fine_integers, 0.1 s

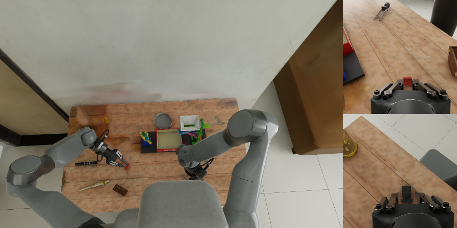R 219 -175 67, -24 -23 -94, -69 72 0, 39. L 341 223 31, -36 -62 -70, -87 50 0, 18. Camera 48 -18 1272, 44 -2 -90, -4 -100 0
21891,-17476,6686,10491,-26142,1832,3895,34137,22342,3096,12028,-20771,5020,1772

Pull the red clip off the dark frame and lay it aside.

21865,-17474,6688,10477,-26143,1816,4009,34209,22424,3190,12028,-20771,5020,3272
